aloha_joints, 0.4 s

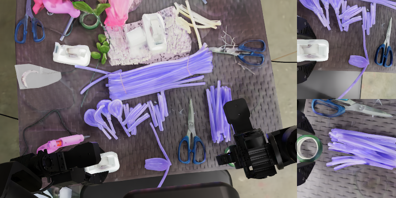R joints -33 -76 74 -144 -127 25 -73, 170 -215 23, 0 -1 -100, 18 -98 1, 58. L joints 28 60 -12 -157 -11 61 -57, 186 147 47, 5 -42 -91, -99 -12 0, 47. Camera 155 23 1055, 18 -2 -98, -10 -99 0
[0.491, 1.051, -0.202, -2.735, -0.199, 1.058, -0.999, 0.43, -0.573, -1.320, 1.296, -2.511, -2.211, 0.433, -1.266, 0.54]

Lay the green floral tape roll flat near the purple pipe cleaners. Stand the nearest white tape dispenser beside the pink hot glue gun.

[0.496, 1.043, -0.225, -2.705, -0.207, 1.029, -0.977, 0.08, -0.563, -1.308, 1.306, -2.491, -2.190, 0.433, -1.256, 0.22]
